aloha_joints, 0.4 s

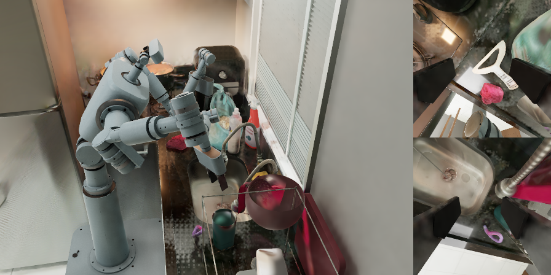R joints 67 58 -29 -121 92 69 58, 376 -308 343, 28 -5 -96, 41 -90 17, 67. L joints -157 -107 89 -119 35 153 -20, 386 414 300, -8 1 -100, 67 -74 -6, 88. Camera 157 -1492 1388, 12 82 -56, 99 -14 0
[-2.744, -1.873, 1.552, -2.072, 0.612, 2.673, -0.347, 1.00, 1.173, 1.010, -0.505, -2.106, 1.604, 1.200, 1.017, 0.77]

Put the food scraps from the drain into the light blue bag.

[-2.744, -1.873, 1.552, -2.072, 0.612, 2.673, -0.347, 0.99, 0.915, 1.200, -0.572, -2.022, 1.301, 1.021, 1.230, 0.75]
